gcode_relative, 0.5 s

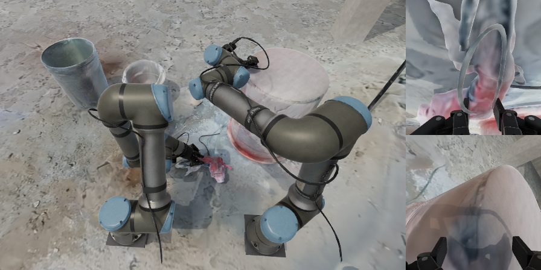R 672 -206 506, 51 -60 -61, 6 -68 73, 88. L 393 1 97, 8 -65 -75, 99 13 -1, 35. Camera -194 -18 1195, 57 2 -82, 6 -100 2

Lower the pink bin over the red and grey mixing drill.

T1 G91 G1 X-0.1 Y-3.3 Z-1.9 A-0.1 B-0.3 C0.0 S87.6
T2 G91 G1 X0.0 Y0.0 Z0.0 A0.0 B0.0 C0.0 S0.0
